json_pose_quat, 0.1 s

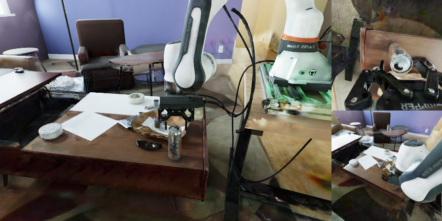R 391 239 161, -2 0 -100, 95 30 -2, 78. Camera 198 890 621, 30 -82 -48, -94 -34 0
{"arm": {"position": [0.391, 0.239, 0.161], "rotation": [0.007, -0.590, -0.807, 0.005], "gripper": 0.078}}

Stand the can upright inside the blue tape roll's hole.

{"arm": {"position": [0.395, 0.238, 0.142], "rotation": [0.002, -0.586, -0.810, 0.004]}}
